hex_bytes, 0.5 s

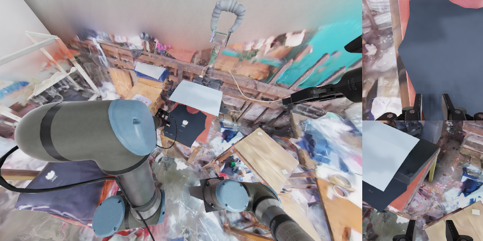R 390 221 245, -4 88 48, 99 -2 11, 39. L -68 719 466, 32 78 54, 85 0 -52, 28. Camera 747, 6 83 56, 100 -7 0

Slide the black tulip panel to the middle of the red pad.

8008008008008008008BF7C67F77EF7E27D783BAE2
